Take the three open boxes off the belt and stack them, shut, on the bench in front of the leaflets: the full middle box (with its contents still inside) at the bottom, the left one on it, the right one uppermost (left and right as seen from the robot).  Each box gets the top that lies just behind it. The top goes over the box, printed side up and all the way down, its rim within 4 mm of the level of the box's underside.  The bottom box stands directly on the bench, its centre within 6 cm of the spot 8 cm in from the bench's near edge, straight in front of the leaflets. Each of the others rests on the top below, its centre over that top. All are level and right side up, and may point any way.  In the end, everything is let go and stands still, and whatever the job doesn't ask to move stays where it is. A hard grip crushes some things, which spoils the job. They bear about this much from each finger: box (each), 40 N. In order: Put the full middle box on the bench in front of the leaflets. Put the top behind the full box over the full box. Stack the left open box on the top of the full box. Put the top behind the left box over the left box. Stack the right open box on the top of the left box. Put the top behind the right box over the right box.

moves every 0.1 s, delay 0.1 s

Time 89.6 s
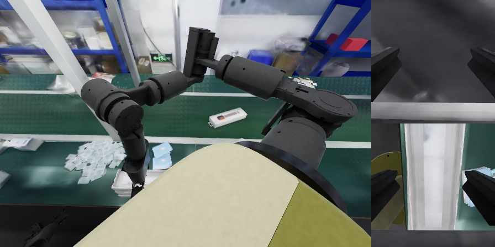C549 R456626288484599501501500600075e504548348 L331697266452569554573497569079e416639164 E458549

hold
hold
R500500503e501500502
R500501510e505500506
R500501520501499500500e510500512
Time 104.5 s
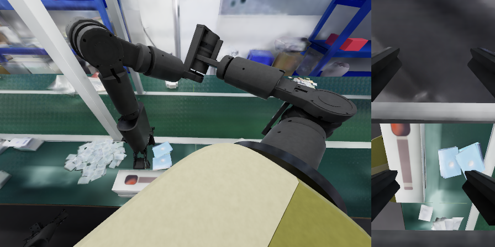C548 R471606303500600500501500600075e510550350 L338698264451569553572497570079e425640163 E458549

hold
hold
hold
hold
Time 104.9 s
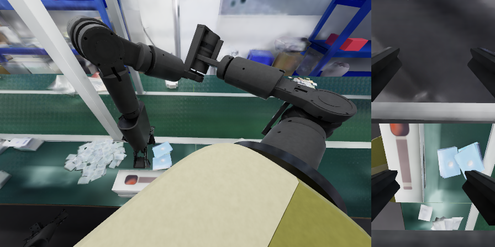C548 R471606303500600500500500600075e510550350 L338698264451569553572497570079e425640163 E458549

hold
hold
hold
hold
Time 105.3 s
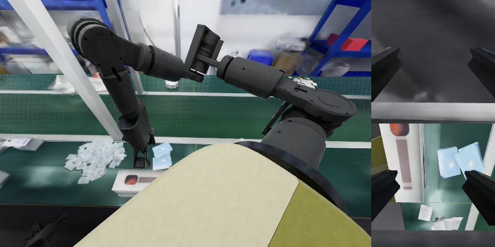C548 R471606303500600500500500600075e510550350 L338698264451569553572497570079e425640163 E458549

hold
hold
hold
hold
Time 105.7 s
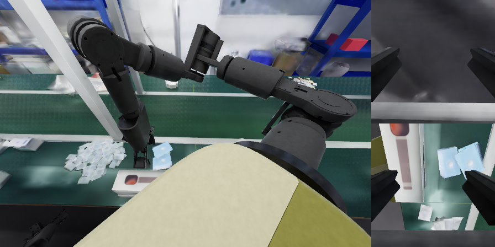C548 R471606303500600500500500600075e510550350 L338698264451569553572497570079e425640163 E458549

done
